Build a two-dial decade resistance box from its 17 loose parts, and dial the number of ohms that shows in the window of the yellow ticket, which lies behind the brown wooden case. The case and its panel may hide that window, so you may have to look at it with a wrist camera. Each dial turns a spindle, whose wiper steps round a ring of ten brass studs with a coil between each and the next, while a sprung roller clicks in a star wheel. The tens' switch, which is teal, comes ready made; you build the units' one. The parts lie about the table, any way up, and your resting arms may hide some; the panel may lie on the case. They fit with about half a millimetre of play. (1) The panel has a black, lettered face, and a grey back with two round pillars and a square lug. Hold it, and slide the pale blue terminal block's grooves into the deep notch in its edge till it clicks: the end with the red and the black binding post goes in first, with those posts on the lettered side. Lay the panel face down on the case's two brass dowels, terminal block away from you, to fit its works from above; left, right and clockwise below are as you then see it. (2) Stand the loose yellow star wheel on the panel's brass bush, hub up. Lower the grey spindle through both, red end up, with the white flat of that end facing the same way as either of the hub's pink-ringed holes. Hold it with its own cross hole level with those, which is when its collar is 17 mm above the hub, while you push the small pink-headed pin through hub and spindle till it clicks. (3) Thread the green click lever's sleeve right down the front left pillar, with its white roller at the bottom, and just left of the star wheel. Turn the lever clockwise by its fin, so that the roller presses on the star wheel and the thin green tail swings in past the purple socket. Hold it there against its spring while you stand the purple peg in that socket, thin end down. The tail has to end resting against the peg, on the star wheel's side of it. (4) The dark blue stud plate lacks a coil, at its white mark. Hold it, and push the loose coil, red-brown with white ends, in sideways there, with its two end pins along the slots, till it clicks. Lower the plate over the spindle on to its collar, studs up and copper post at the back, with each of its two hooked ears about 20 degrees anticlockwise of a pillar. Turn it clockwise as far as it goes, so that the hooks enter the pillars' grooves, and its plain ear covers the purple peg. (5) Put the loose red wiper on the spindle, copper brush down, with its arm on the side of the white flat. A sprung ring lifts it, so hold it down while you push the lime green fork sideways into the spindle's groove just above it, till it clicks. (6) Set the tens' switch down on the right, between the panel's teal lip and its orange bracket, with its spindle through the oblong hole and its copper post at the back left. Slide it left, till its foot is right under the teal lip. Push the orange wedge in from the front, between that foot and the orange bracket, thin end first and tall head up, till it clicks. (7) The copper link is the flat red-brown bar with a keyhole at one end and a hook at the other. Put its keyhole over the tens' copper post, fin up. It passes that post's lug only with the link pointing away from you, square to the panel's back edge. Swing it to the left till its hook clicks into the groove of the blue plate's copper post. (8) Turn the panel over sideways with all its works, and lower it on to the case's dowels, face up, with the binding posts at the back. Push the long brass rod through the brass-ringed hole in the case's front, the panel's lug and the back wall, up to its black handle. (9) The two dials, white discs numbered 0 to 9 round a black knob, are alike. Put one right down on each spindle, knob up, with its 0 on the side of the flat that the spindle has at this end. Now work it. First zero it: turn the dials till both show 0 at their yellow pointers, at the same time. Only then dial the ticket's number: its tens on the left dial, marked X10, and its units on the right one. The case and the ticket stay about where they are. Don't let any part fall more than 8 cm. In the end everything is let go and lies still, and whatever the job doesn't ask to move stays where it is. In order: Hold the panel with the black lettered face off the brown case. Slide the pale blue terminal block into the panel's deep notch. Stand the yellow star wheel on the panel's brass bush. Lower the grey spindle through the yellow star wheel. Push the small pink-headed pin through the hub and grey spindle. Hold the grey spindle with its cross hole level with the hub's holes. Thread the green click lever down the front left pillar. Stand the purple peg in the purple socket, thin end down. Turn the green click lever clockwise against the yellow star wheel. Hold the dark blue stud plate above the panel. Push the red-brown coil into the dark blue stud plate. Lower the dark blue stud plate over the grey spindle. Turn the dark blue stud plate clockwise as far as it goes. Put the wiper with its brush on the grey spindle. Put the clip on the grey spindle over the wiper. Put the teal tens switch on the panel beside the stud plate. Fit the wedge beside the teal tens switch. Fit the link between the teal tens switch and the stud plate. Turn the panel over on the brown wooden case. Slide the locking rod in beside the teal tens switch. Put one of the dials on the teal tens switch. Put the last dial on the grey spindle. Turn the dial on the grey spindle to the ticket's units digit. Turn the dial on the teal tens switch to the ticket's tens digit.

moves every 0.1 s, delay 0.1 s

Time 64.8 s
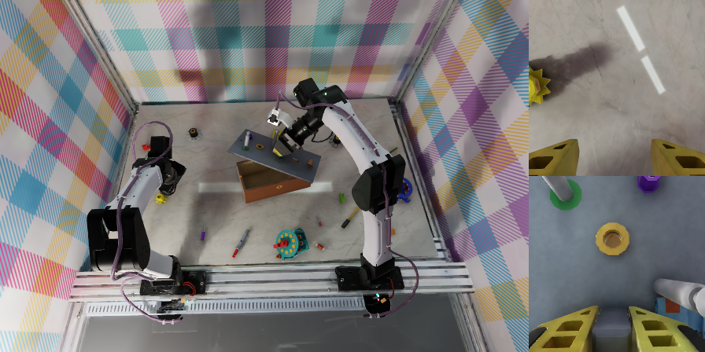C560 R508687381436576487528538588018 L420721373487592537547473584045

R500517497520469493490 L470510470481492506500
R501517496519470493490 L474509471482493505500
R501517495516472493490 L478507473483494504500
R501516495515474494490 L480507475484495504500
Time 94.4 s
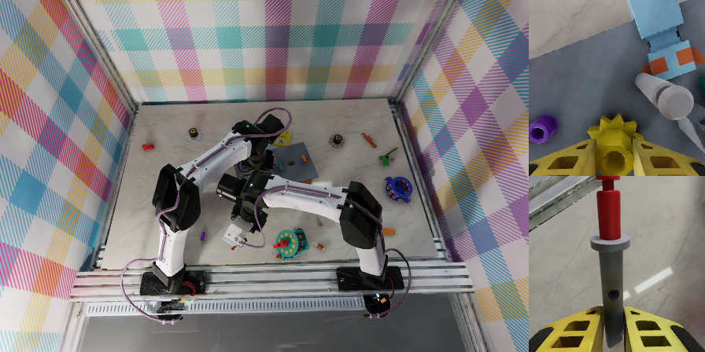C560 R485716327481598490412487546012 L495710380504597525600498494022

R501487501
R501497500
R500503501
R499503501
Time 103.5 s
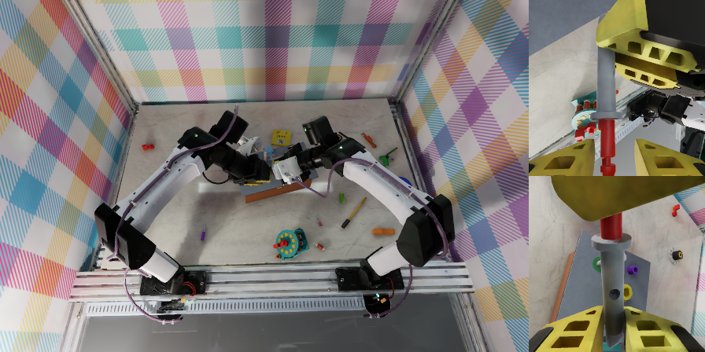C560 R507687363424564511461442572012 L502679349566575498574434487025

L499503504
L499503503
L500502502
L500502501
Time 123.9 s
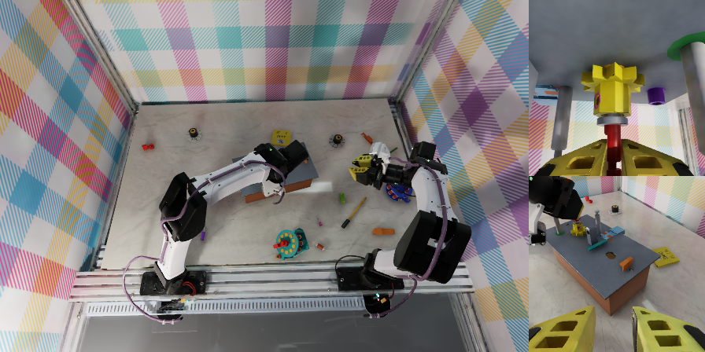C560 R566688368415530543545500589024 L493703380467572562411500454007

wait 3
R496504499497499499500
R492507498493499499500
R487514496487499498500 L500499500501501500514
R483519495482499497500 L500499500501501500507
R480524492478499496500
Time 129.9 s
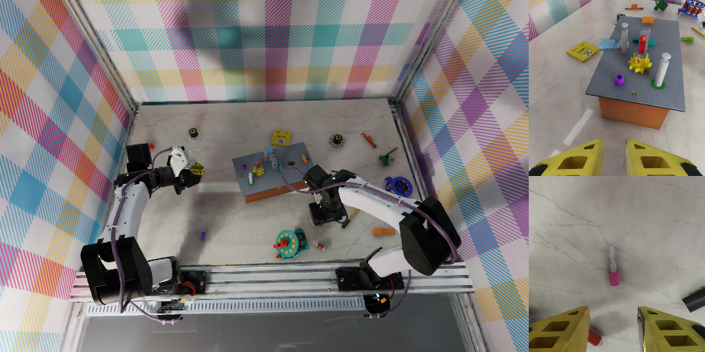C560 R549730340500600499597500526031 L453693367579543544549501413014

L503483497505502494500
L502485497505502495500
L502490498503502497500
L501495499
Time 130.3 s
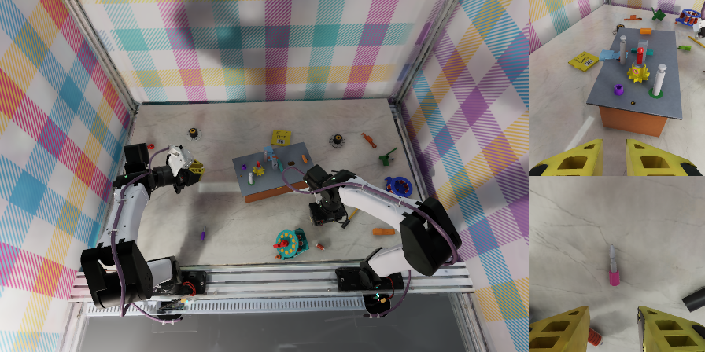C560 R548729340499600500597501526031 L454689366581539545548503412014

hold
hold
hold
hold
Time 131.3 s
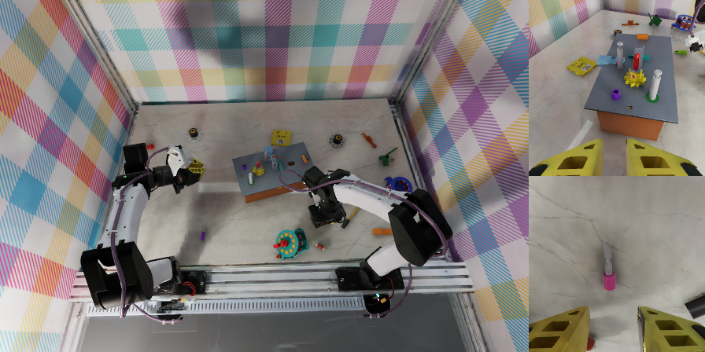C560 R550734338504600491596499529031 L454688366582537544547502412014

R494512508498498503500
R493512508500499503500
R493513507
R494512506
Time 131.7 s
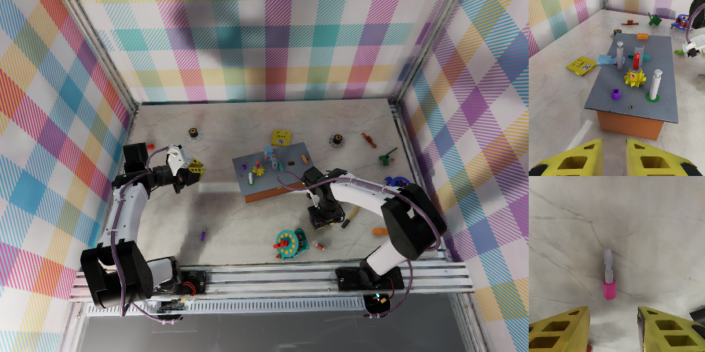C560 R550737338504599488595500531031 L454688366582537544547502412014

R496513504500499502492
R496513504500500502492
R496512504500500501495
R496510505
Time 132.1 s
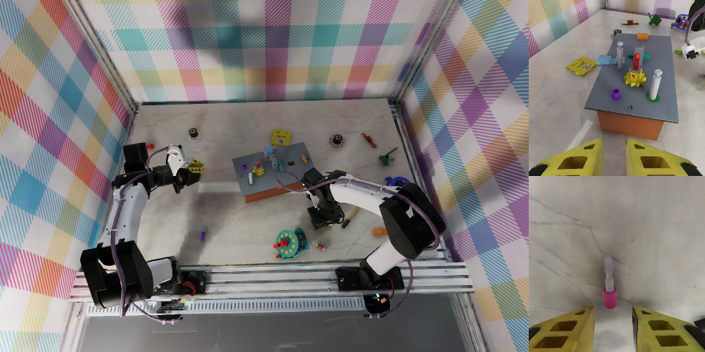C560 R550739338504599489595500531024 L454688366582537544547502412014

R496508506
R496507505
R496507505
R497507505
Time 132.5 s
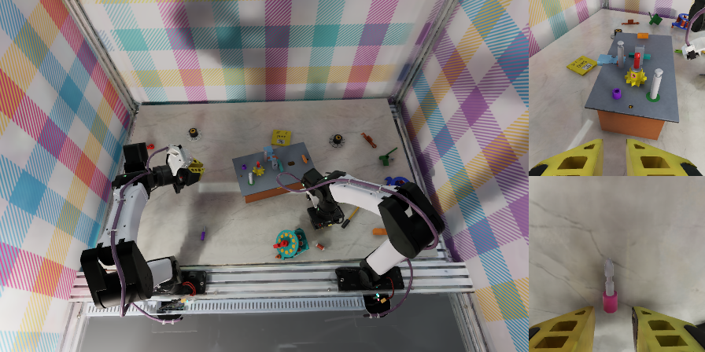C560 R549739339504599489595500531024 L454688366582538544547502412014

R497506504
R497503504
R497502503
R497502503
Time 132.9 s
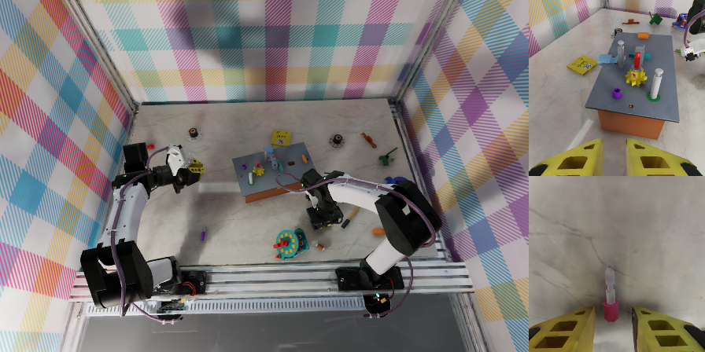C560 R549740339504599488595500531024 L454689366581538544547502412014

R497502503
R497502503
R497502503
R497502503
R497502503
R498502503
R498502503
R497502503500500502476
R497502503500500502476
R498502502500500501492
R498502501500500501494
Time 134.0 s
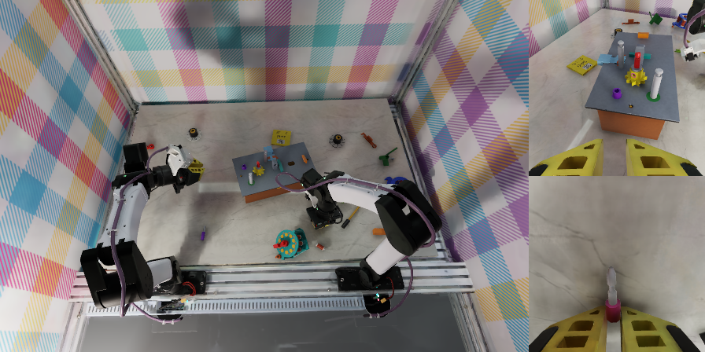C560 R549740339503599489595500532008 L454689366581538544547502412014

R498502501500500501494
R498502501500500501493
R498501501
R499502500
R499501500
R499501501
R499501500
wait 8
R499497500 L499500499500500498500
R499492501 L498500499
R499485501 L497499497500499496500
R499479502 L498499495500500494500
R499472498501505499494 L499499492501500492500
R502467492501509498494 L501500490500500492500
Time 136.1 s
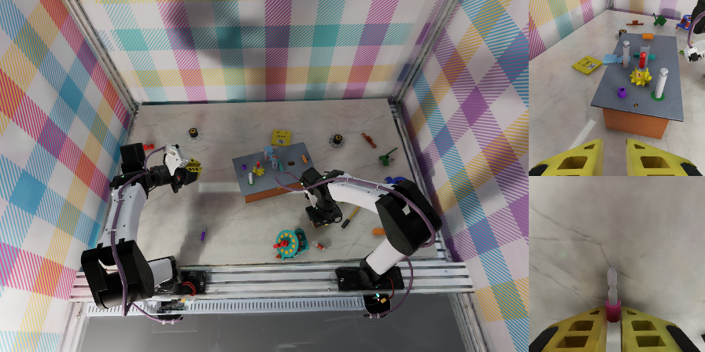C560 R548739340502599489595502532008 L452688367581536546549502413014

R506466484501516497493 L503500490500501493500
R507467480502521496493 L504496492501501495500
R508471477502525495493 L504495493501502496500
R511476475501528495493 L504497493501502497500
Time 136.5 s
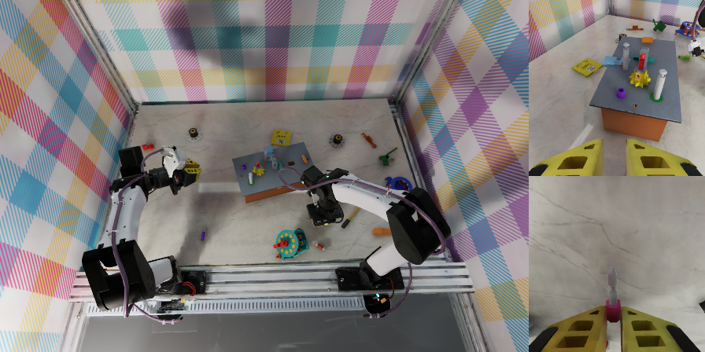C560 R547733338500600491598502520008 L451689366582533547550500413014

R513481476501530494493 L504498493500501497500
R514485476500531494493 L503499494
R510487479500531494493 L502499496
R507487484500531494493
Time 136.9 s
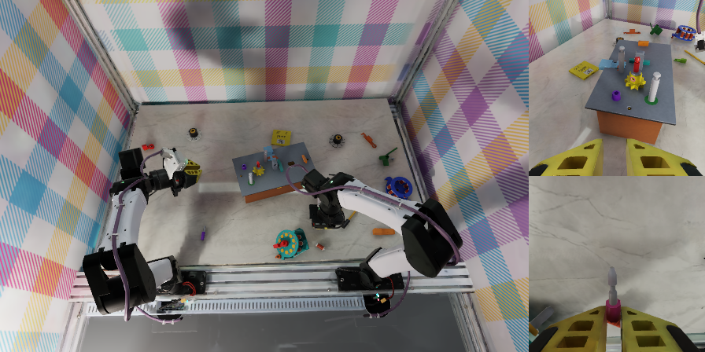C560 R547729334499600494600501495008 L452688364583531546549500413014

R502487490501531494493
R498487496501532495493
R491486504502532495493
R485486512503532495493
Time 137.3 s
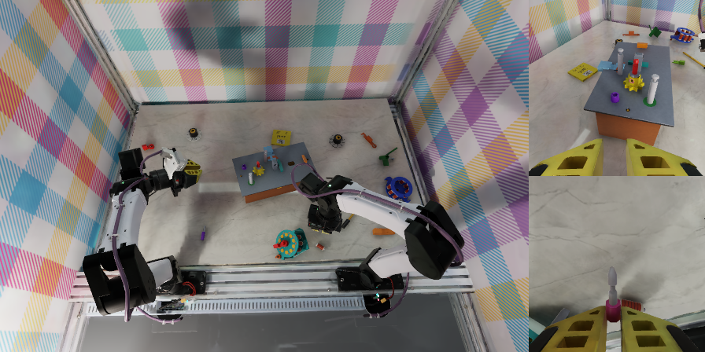C560 R545728332499600494595499468008 L452688364583531546549499413014

R477489517503531495493
R474492521503531496493
R483492517504523496493
R480494519505523497493
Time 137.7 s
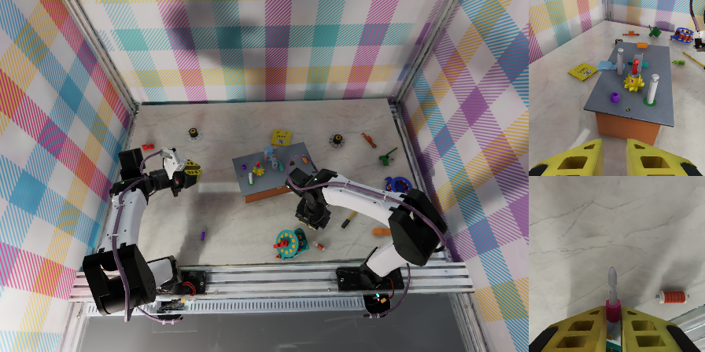C560 R537728336500600493583497444008 L452688364583531546549499413014

R475495522506523498493
R476495522506520498493
R475497523506520498493
R476498522506520498493
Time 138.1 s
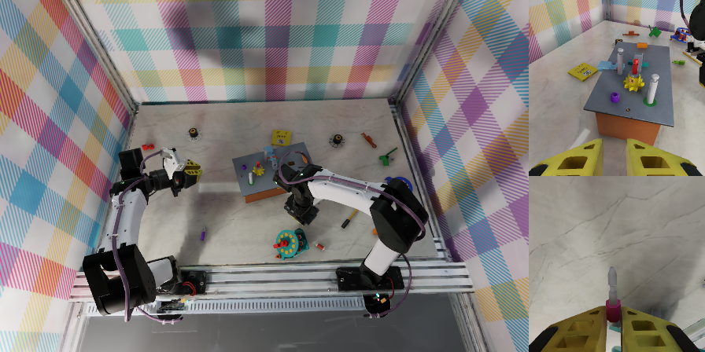C560 R529729341499600494571496430008 L452688364583531546549499413014

R481496518506516498493
R483499516506515498493
R487499515506514497493
R486500515506513497493
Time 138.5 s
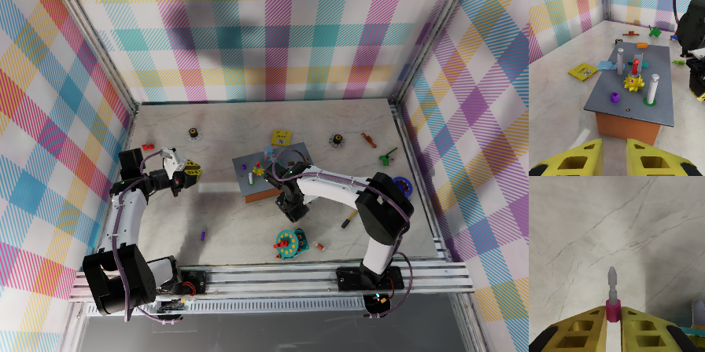C560 R522732344498600495561497421008 L452688364583531546549499413014

R490502513506510497493
R495501511506508498493
R497501510506506498493
R498501510505505497493
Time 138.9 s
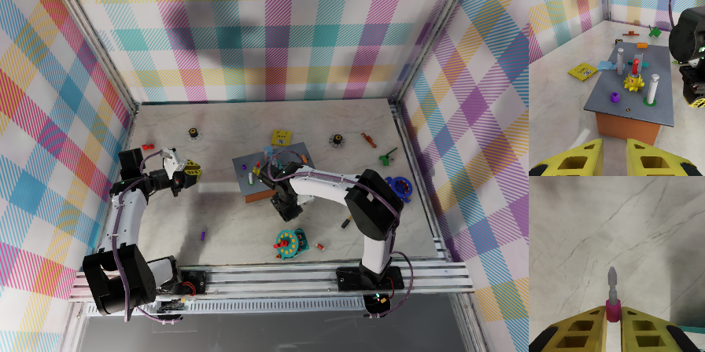C560 R518735346498600495555497416008 L452688364583531546549499413014

R501500508505504497493
R502500506505503496493
R502499506505503497493
R504502505504503496493
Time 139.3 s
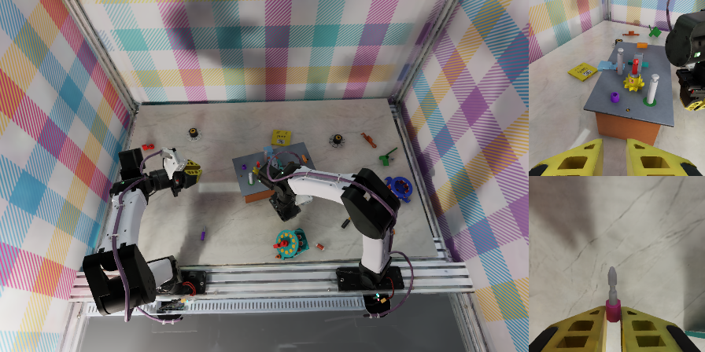C560 R517737347497600496553498415008 L452688364583531546549499413014

R506502504504502496493
R507501503503502495493
R508499502503502495493
R509499501503502495493
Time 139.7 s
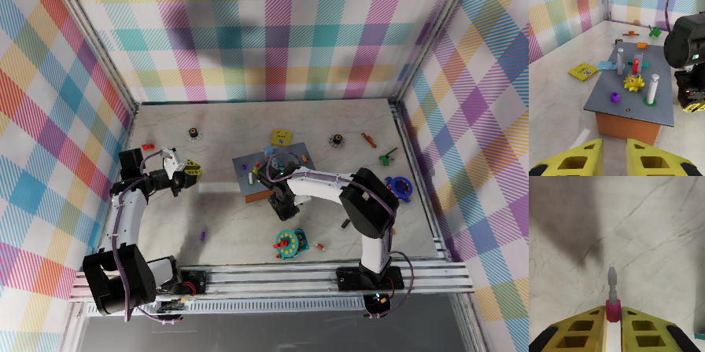C560 R516738348496600497553500415008 L452688364583531546549499413014

R509498501503502495493
R509498501503502495493
R508498501503502495493
R507498500502501496493
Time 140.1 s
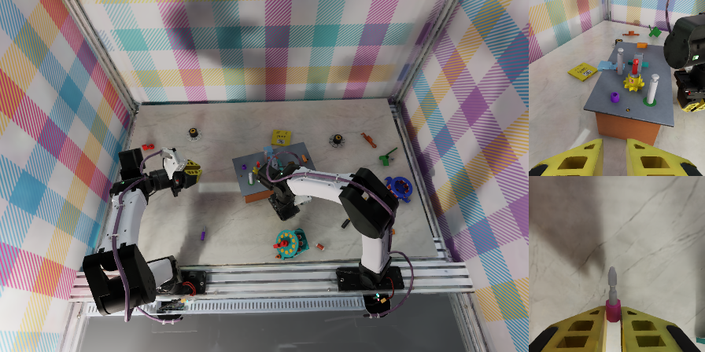C560 R517738348498600499552500414008 L452688364583531546549499413014

R505497498
R505498498
R504497497
R503497497
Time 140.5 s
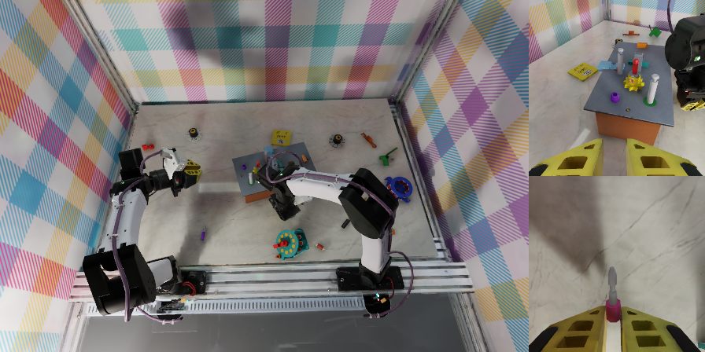C560 R517738349500600501551501414008 L452688364583531546549499413014

R502498497
R501498498
R500498499
R499497500
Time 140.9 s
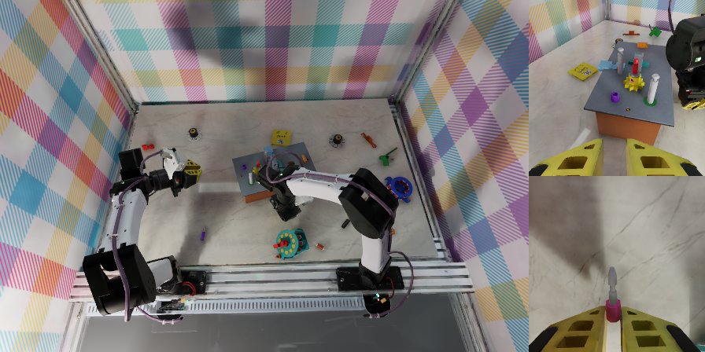C560 R518738348501600500551499414008 L452688364583531546549499413014

R498497500
R498497501
R498497501
R498497501
R498498501
R499499501
hold
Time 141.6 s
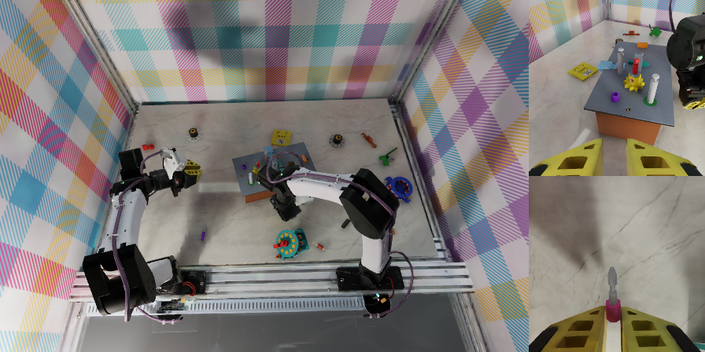C560 R518738348501600500551499414008 L452688364583531546549499413014

hold
R499503500
R499505500
R499508501
R499510501
R499512501
R498511502
R496510503
R495509504
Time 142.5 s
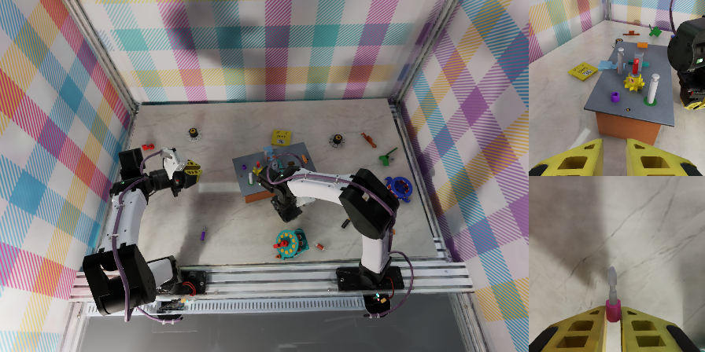C560 R519739347502600499551498414008 L452688364583531546549499413014

R495509504
R496509503
R496509503
R497508503
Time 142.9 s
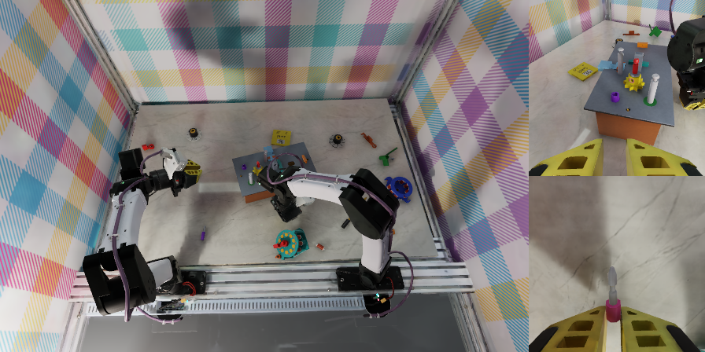C560 R519739347501600500551499414008 L452688364583531546549499413014

R498507502
R499506500
R501505499
R501503499
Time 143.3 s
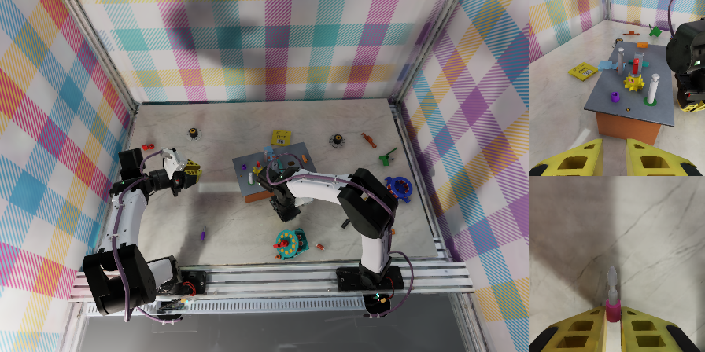C560 R518740348500600501551501414008 L452688364583531546549499413014

R501502499
R501502499
R501502499
R501502499
R501502499
R501502499
R501502499
R501502499
R501502499
R501502499
R501502499
R501502499
R501502499499500499514
R501502499499500499511
R501502498499500499508
R503502496
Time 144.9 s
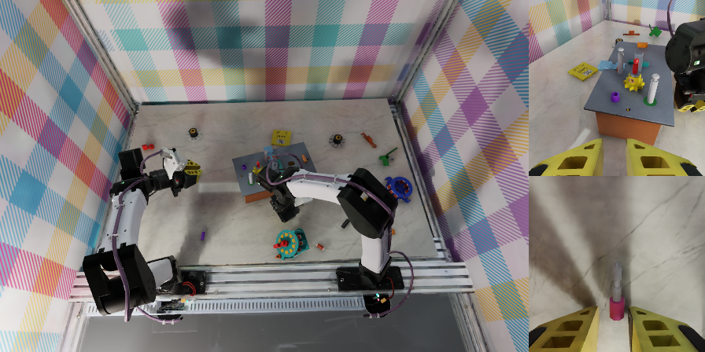C560 R517740349499600502551502414019 L452688364583531546549499413014

R503502497
R503502497
R503502497
R503502497
R502497498
R501492498499500499500
R501485498
R501478499
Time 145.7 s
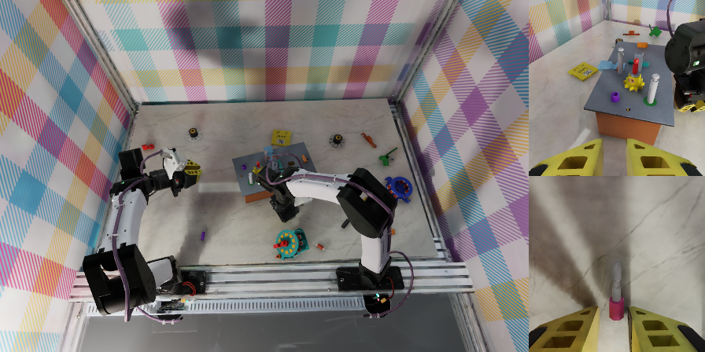C560 R518740349500600501551501414018 L452688364583531546549499413014

R496466499500498502500
R490455501502495505500
R481437496503487511500
R475421490504478517500
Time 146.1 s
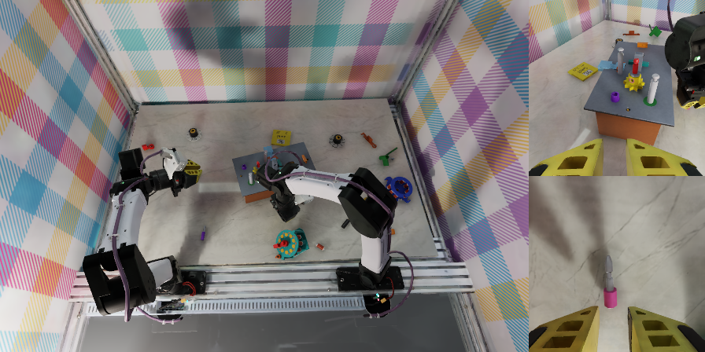C560 R518736348503600499553497415018 L452688364583531546549499413014

R471403482506470523500
R472395476506465525500
R479402473507459523500
R486412473508456521500
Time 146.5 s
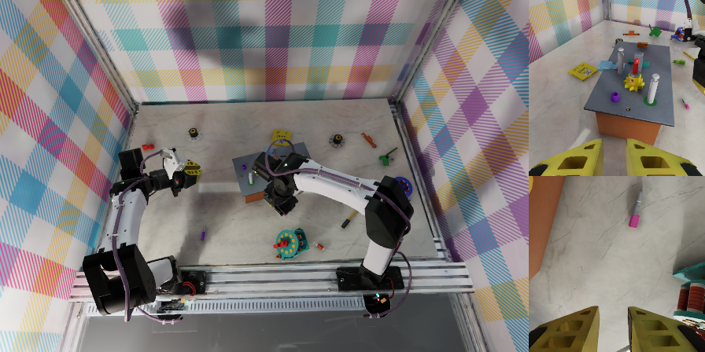C560 R509713345484599501572512432018 L452688364583531546549499413014

R494431479509453516505
R498442486511452514505
R498455495513451512500
R498463502514450511500
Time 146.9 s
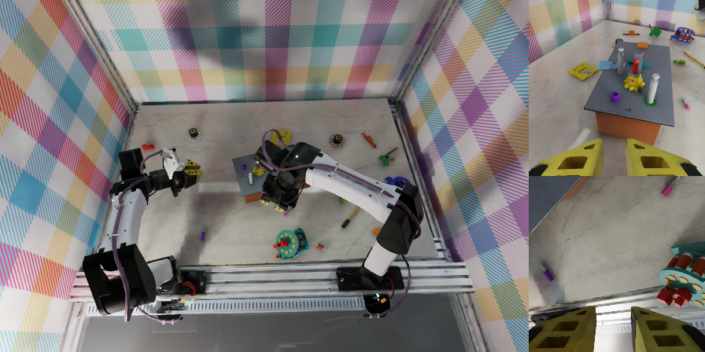C560 R506698340473596496592524469022 L452688364583531546549499413014

R498474510515449510500
R497484517515449508500
R498496522515448506500
R497501525514448506500
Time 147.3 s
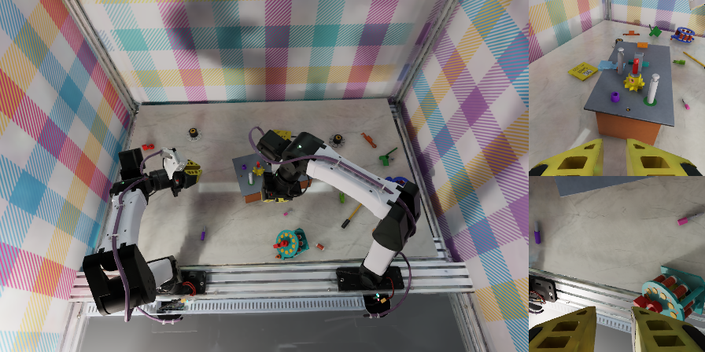C560 R506694343472596492594529516022 L452688364583531546549499413014

R497495518512461507500
R496488510509475508500
R495482503507486508500
R494480502505492508500
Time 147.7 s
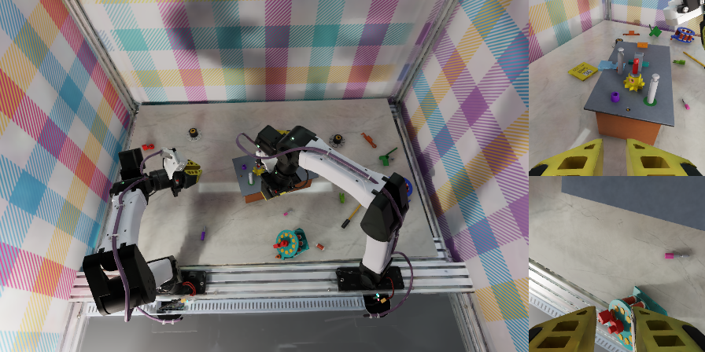C560 R506699348476596488583527549022 L452688364583531546549499413014

R494480502504495508500
R494480502504497508500
R495483502504499506500
R497486502503500505500
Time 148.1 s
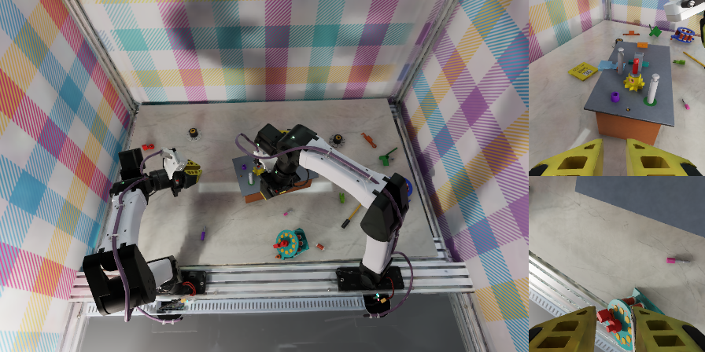C560 R505697348474596488580529553022 L452688364583531546549499413014

R498487502503500504500
R499490501502500503500
R500493501502501502500
R501497501
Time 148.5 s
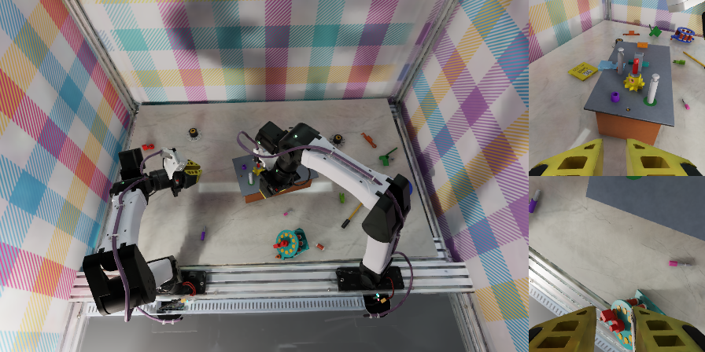C560 R504694348470595490578530555022 L452688364583531546549499413014

hold
R500502501
R500502501
R500502501
R500502501
R500502501
R500502501
R500502501
R500502501
R500502500
R501509510503486500500
R501516520506472501500
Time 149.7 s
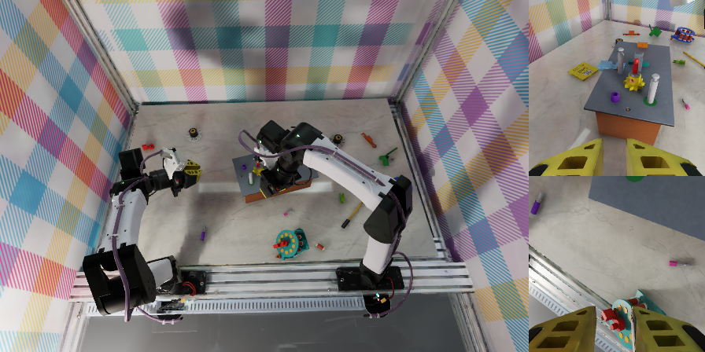C560 R505693348470595491578530555022 L452688364583531546549499413014

R501521529509461504500 L500490501
R497526533509454506500 L499480501
R494522533511451512500 L511475502498502503500
R490516535513450517500 L523472502497503506500
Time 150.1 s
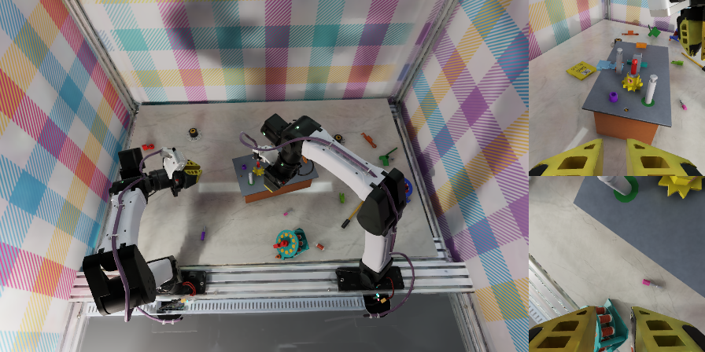C560 R507698357471595488557527577022 L452686364583532546549498413014

R487506536516455524500 L540493500494504510508
R482498539518459529500 L550513498490502512508
R480490536519465531500 L552526498490499514509
R479486534518469531500 L550530501494495514500
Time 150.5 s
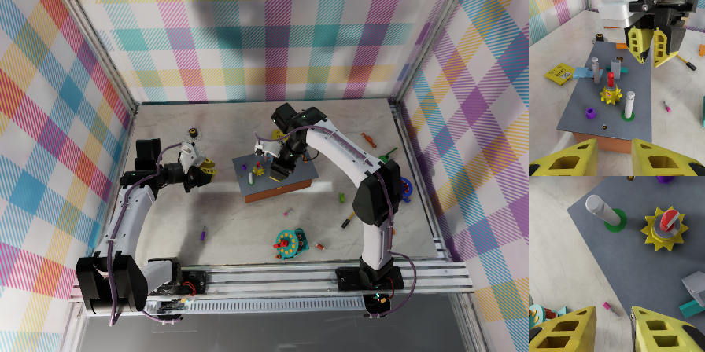C560 R507700368457589487520523595022 L467685362584542535540496408022

R479486529516472528500 L549530501497492512506
R479487526515474525500 L549526501501490510500
R481493520512475520500 L550520500504488507507
R483497515510476516500 L551515499506486504505
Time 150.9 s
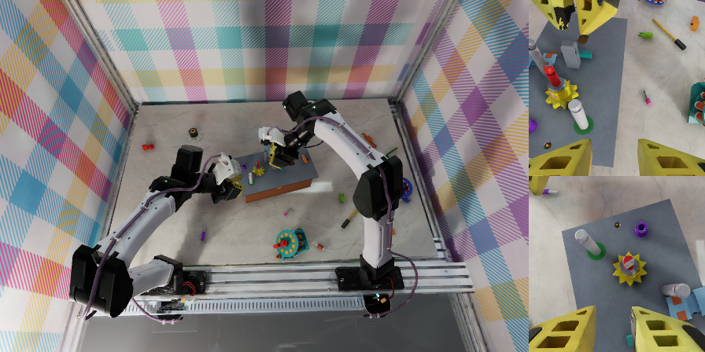C560 R504695378440579489494510599022 L486696355578556528537494407030

R484503509506477512500 L551515497507485499500
R487507503502479508500 L551516497507484496500
R490512494498481505500 L546524497507484493500
R491514488495482503500 L544526498508484490500
